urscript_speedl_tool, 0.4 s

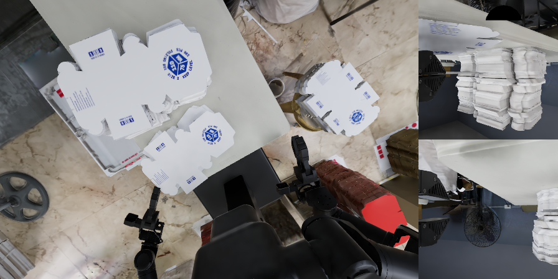R 342 703 -173, -30 3 95, -1 -100 3, 28. L -221 709 -393, 26 1 97, 0 -100 1, 2. Camera 781, 0 97 -24, 100 0 0

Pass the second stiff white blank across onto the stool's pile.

speedl(in_tool([0.121, -0.001, -0.017, -0.02, 0.33, 0.01]), a=5) # right
rq_move(188) # right
speedl(in_tool([-0.060, 0.002, 0.084, -0.01, -0.10, 0.01]), a=5) # left
rq_move(255) # left
